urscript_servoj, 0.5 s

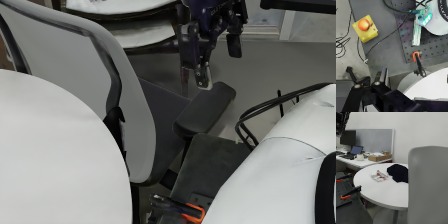R joints -21 -48 -26 -156 -22 92 -17, 201 126 358, -16 -28 -95, -96 26 8, 88. Camera -264 48 795, 63 22 -75, 33 -95 0
servoj([-0.3645, -0.8419, -0.4588, -2.7182, -0.3779, 1.6015, -0.3001])
rq_move(0)

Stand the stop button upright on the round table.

servoj([-0.4636, -0.7286, -0.5567, -2.7578, -0.5013, 1.7199, -0.2524])
